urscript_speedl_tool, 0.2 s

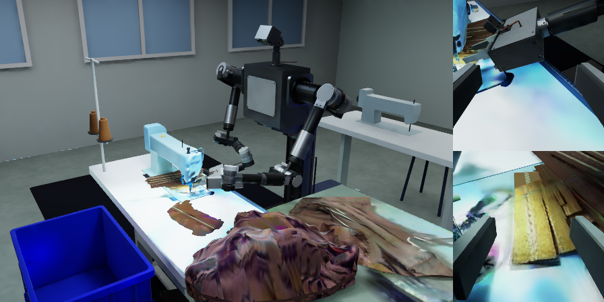R -158 841 1827, -93 37 0, 0 -1 100, 44. L -16 722 1617, -7 31 95, 100 0 8, 55. Camera 869, 0 34 94, 100 0 0

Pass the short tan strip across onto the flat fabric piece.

speedl(in_tool([0.003, -0.004, 0.011, 0.01, 0.01, 0.01]), a=5) # right
rq_move(118) # right
speedl(in_tool([0.000, 0.000, 0.000, 0.00, 0.00, 0.00]), a=5) # left
rq_move(87) # left
